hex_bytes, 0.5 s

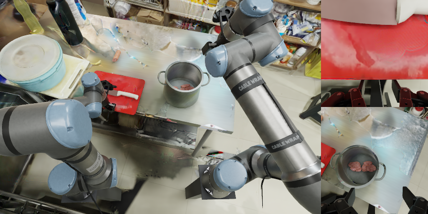R 239 622 577, -7 95 30, 97 0 23, 88. L -300 1016 505, 0 100 0, 97 0 -23, 53. Camera 1022, 1 89 46, 100 -1 0

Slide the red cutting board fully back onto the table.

80080080080080080000D8537FC776800800800634
